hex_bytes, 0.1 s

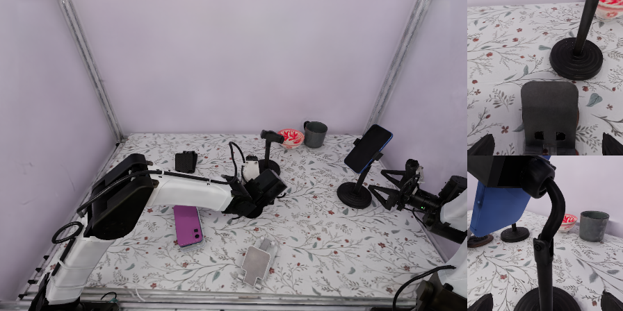R 446 556 528, -69 5 72, 72 1 69, 93. L 43 575 528, 5 53 85, 100 1 -6, 94. Camera 668, -1 64 77, 100 2 0

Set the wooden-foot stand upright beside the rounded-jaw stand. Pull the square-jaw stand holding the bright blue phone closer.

800800800800800800004800800800800800800010
